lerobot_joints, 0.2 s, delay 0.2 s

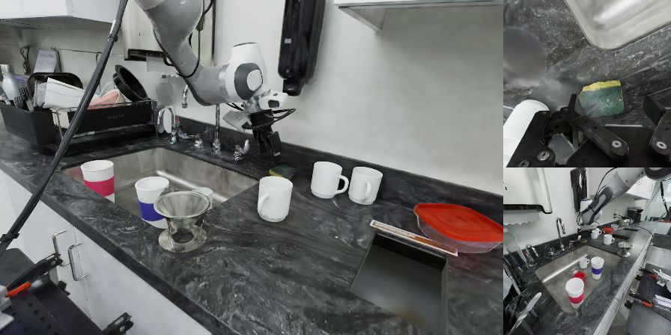R joints 1 37 -6 -94 -10 147 36, 760 -81 218, 28 -19 -94, 54 84 -1, 84. Camera 21 -470 498, 79 49 -36, 55 -83 8
{"j1.pos": 1.2, "j2.pos": 36.5, "j3.pos": -6.4, "j4.pos": -93.7, "j5.pos": -10.0, "j6.pos": 146.8, "j7.pos": 35.9, "grip.pos": 100}

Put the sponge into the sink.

{"j1.pos": -2.6, "j2.pos": 39.9, "j3.pos": -4.3, "j4.pos": -93.5, "j5.pos": -11.1, "j6.pos": 156.9, "j7.pos": 24.1, "grip.pos": 100}
